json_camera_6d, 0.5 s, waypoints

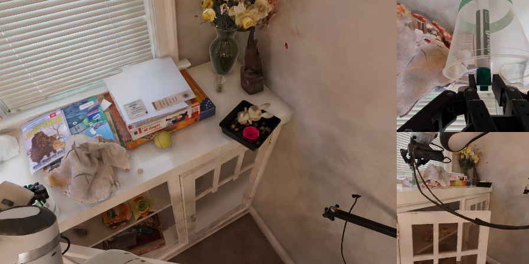R -461 157 699, -25 -17 95, -95 26 -20, 27. Camera 1153, 1 -62 -78
{"arm": {"position": [-0.461, 0.157, 0.699], "rotation": [0.213, 0.952, 0.221, -0.945, 0.258, -0.200], "gripper": 0.027}}

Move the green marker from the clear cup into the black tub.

{"arm": {"position": [-0.462, 0.156, 0.698], "rotation": [0.209, 0.952, 0.222, -0.946, 0.255, -0.203], "gripper": 0.024}}
